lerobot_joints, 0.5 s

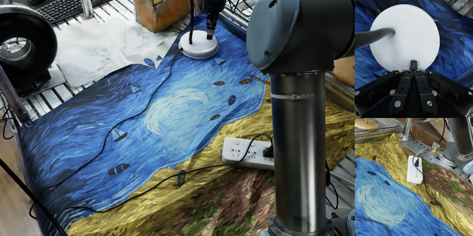R joints -29 -48 55 -97 -89 -70, 721 -289 43, 0 0 -100, 66 -75 0, 0. Camera 127 395 726, 45 -41 -80, -65 -76 2
{"j1.pos": -29.3, "j2.pos": -48.1, "j3.pos": 55.1, "j4.pos": -96.7, "j5.pos": -89.5, "j6.pos": -69.7, "grip.pos": 0}

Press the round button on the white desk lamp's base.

{"j1.pos": -31.7, "j2.pos": -58.6, "j3.pos": 60.6, "j4.pos": -92.0, "j5.pos": -89.7, "j6.pos": -72.3, "grip.pos": 58}
